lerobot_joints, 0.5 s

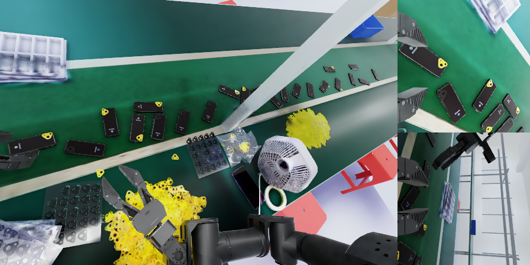R joints -9 -11 65 -107 -13 11 -47, 416 147 126, 93 35 -9, 35 -93 -1, 43. L joints -45 49 -30 -75 6 39 -69, 583 340 71, 34 -46 -82, -80 -59 0, 75. Camera 297 162 691, 26 -46 -85, -38 -86 34
{"right_j1.pos": -9.4, "right_j2.pos": -11.0, "right_j3.pos": 65.0, "right_j4.pos": -107.3, "right_j5.pos": -12.6, "right_j6.pos": 11.1, "right_j7.pos": -46.8, "right_grip.pos": 40, "left_j1.pos": -44.8, "left_j2.pos": 49.0, "left_j3.pos": -29.7, "left_j4.pos": -74.5, "left_j5.pos": 5.6, "left_j6.pos": 39.5, "left_j7.pos": -68.9, "left_grip.pos": 69}

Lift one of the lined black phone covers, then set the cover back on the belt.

{"right_j1.pos": -11.5, "right_j2.pos": -10.5, "right_j3.pos": 66.8, "right_j4.pos": -104.9, "right_j5.pos": -13.4, "right_j6.pos": 9.5, "right_j7.pos": -47.4, "right_grip.pos": 39, "left_j1.pos": -47.3, "left_j2.pos": 47.0, "left_j3.pos": -31.5, "left_j4.pos": -70.4, "left_j5.pos": 4.1, "left_j6.pos": 37.5, "left_j7.pos": -69.9, "left_grip.pos": 68}
